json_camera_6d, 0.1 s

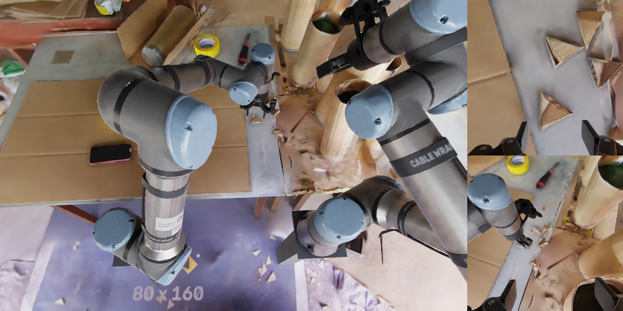R 265 -229 697, -17 -2 98, 92 -35 16, 87. L 92 -169 1069, 1 46 89, 98 19 -10, 64. Camera 928, -1 -45 -89
{"right": {"position": [0.265, -0.229, 0.697], "rotation": [-0.338, -0.938, -0.076, 0.925, -0.346, 0.158], "gripper": 0.087}, "left": {"position": [0.092, -0.169, 1.069], "rotation": [0.212, -0.871, 0.443, 0.977, 0.185, -0.104], "gripper": 0.064}}

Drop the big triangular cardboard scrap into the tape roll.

{"right": {"position": [0.265, -0.229, 0.697], "rotation": [-0.338, -0.938, -0.076, 0.925, -0.346, 0.158], "gripper": 0.088}, "left": {"position": [0.092, -0.167, 1.074], "rotation": [0.212, -0.871, 0.444, 0.977, 0.185, -0.105], "gripper": 0.064}}
